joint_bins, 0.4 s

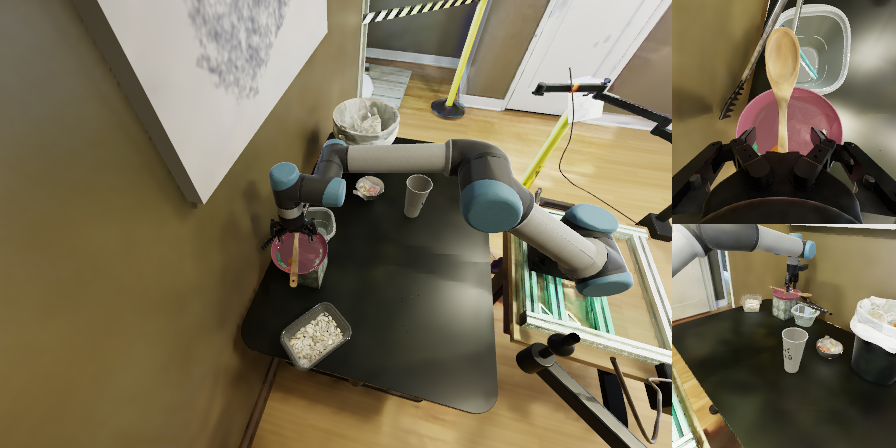R joints -172 -31 40 -100 -90 77, 826 246 173, 0 0 -100, -94 -35 0, 85. Camera 515 747 985, 20 -59 -79, -95 -32 -1

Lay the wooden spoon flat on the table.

128 128 127 129 128 128 243
